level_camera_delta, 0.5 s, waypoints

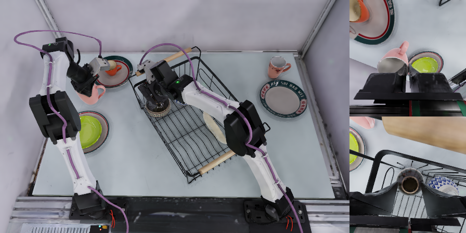R -97 856 600, -51 71 49, 70 0 72, 68. L -361 840 612, 32 93 16, 54 -4 -84, 5. Camera 958, -2 86 51, 100 2 0

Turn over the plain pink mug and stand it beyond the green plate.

R501511498500500498499 L497524502497498499520
